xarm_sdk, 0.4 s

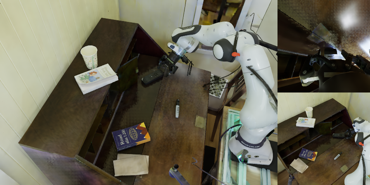R 547 -406 9, 46 53 -71, -76 64 -2, 88. Camera 378 709 1137, 18 -61 -77, -96 -29 0
arm.set_servo_cartesian([547.1, -406.4, 8.9, -178.4, 44.5, -129.1])
arm.set_gripper_position(850)

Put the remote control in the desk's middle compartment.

arm.set_servo_cartesian([556.7, -396.5, 9.3, -180.5, 44.7, -129.4])
